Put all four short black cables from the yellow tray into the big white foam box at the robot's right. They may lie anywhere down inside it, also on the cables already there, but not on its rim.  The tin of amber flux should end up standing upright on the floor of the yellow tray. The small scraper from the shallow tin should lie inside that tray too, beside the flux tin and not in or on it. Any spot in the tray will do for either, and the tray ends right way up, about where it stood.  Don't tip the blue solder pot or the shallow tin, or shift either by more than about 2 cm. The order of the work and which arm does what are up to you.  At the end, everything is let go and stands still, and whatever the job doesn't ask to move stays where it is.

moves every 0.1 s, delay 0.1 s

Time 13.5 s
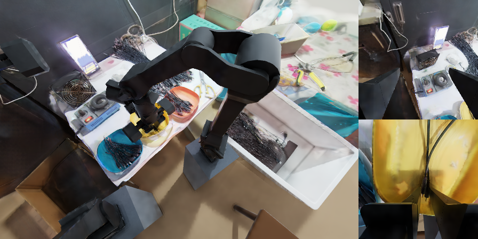C560 R479621315502600499573499569011 L404555319459562567585499553086

R500468500
R500466500
R500468500
R499481500
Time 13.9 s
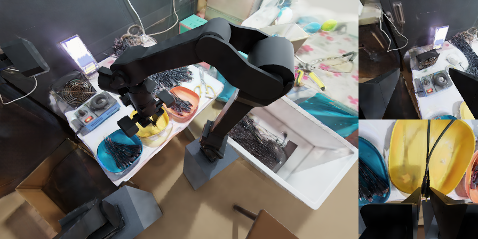C560 R479608315502600499573499569011 L404555319459562567585499553086

R499493500
hold
hold
R513498511
R525497522501501501490
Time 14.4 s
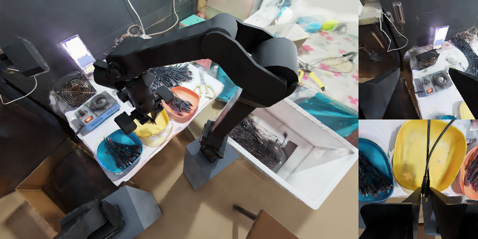C560 R480606316502600499573499568011 L404555319459562567585499553086

R541496534502501502490
R550495541503501502490
R556495544504501502490
R557495542504501502490
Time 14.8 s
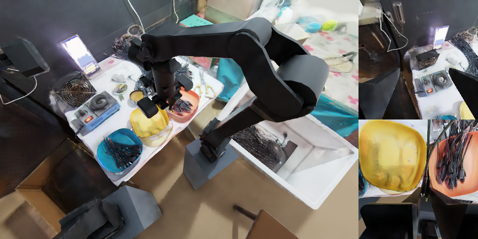C560 R499604331499600502574500567011 L404555319459562567585499553086

R560496537503501502490
R563497533503501503490
R566499524503501503490
R568499519504502503490
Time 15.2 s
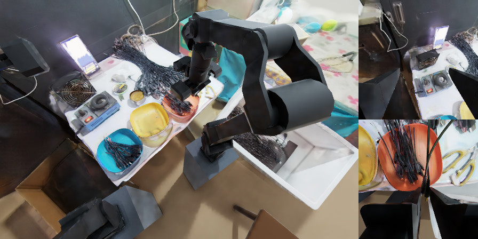C560 R525603344495600505576500565011 L404555319459562567585499553086

R569500510503502502490
R570501505503501502490
R570502497503501503490
R570503492504501503490
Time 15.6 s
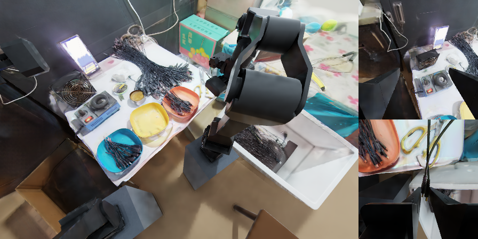C560 R553604346490599509578502563011 L404555319459562567585499553086

R570504488504501502490
R569504486503501502490
R569504486503501502490 L510508507495504500500
R569504486503502502490 L521516514490509499500
